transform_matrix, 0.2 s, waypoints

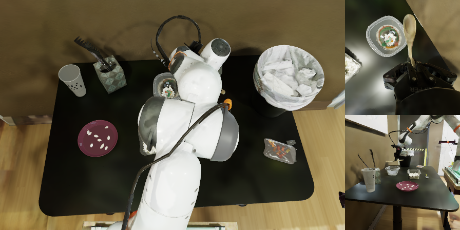R 723 -159 163, 32 15 -94, 81 -56 19, 13. Camera 33 -48 1137, 45 0 -89, 1 -100 0
matrix: 0.499 0.806 0.318 0.723 0.814 -0.562 0.146 -0.159 0.296 0.186 -0.937 0.163; gripper: 0.013

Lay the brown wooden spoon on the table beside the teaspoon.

matrix: 0.410 0.869 0.277 0.665 0.871 -0.464 0.165 -0.180 0.271 0.174 -0.947 0.156; gripper: 0.000
